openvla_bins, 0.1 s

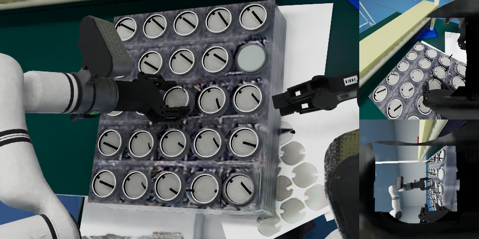R 154 -22 813, -91 26 34, 40 27 87, 30. L -9 -35 933, 72 1 69, 41 80 -44, 47. Camera 902, -40 -28 -87

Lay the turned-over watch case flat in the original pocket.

128 128 128 128 128 128 128 129 129 129 128 128 128 170
